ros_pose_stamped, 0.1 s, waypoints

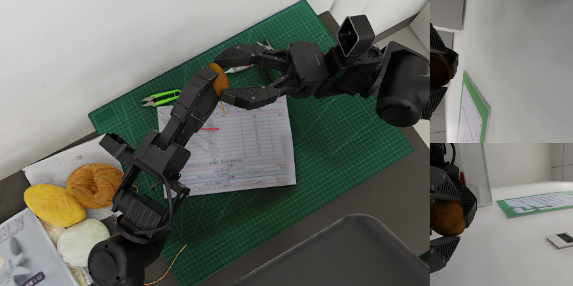R 392 -91 283, 31 93 20, 95 -28 -16, 55. L 399 -80 276, 45 -88 18, 5 22 97, 50. Camera 166 48 909, 21 -12 -97, -49 -87 0
right_pose: {position: {x: 0.3917, y: -0.0913, z: 0.2830}, orientation: {x: -0.541, y: -0.330, z: -0.588, w: 0.502}}
right_gripper: {position: 0.0547}
left_pose: {position: {x: 0.3991, y: -0.0797, z: 0.2757}, orientation: {x: 0.610, y: 0.194, z: 0.125, w: 0.758}}
left_gripper: {position: 0.0497}

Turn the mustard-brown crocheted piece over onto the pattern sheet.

right_pose: {position: {x: 0.3913, y: -0.0909, z: 0.2823}, orientation: {x: -0.541, y: -0.335, z: -0.585, w: 0.503}}
right_gripper: {position: 0.0814}
left_pose: {position: {x: 0.3985, y: -0.0795, z: 0.2749}, orientation: {x: 0.611, y: 0.193, z: 0.127, w: 0.757}}
left_gripper: {position: 0.0075}
